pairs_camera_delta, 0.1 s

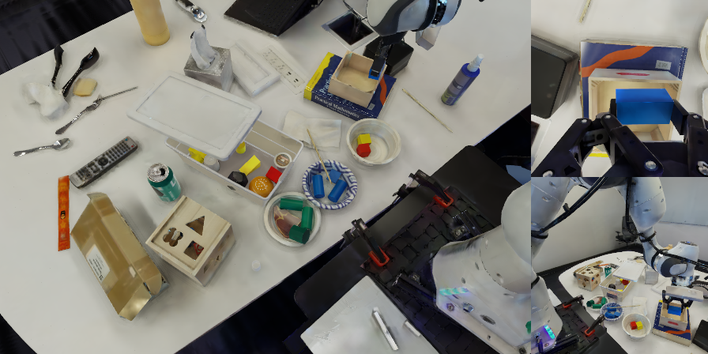R 321 -316 988, 1 43 90, -44 81 -39, 60. Camera 896, 0 -45 -89

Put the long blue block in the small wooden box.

position x=-4 y=-7 z=+14 rotation rx=-1.5 ry=+0.9 rz=+2.9 grip=-40
